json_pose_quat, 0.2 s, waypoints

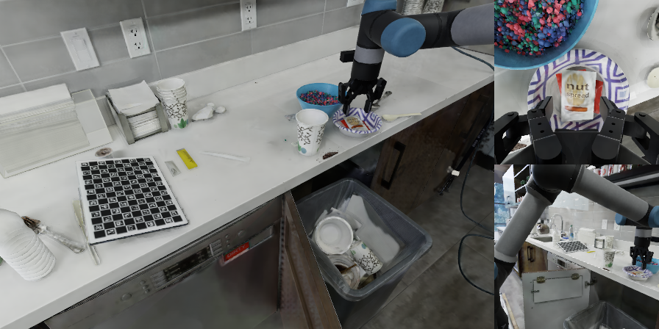R 685 -173 70, 0 0 -100, -39 -92 0, 58. Camera 179 514 524, 67 -38 -64, -52 -85 -5
{"arm": {"position": [0.685, -0.173, 0.070], "rotation": [0.002, 0.980, -0.197, -0.001], "gripper": 0.058}}

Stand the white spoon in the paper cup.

{"arm": {"position": [0.685, -0.173, 0.072], "rotation": [0.002, 0.982, -0.191, -0.002]}}
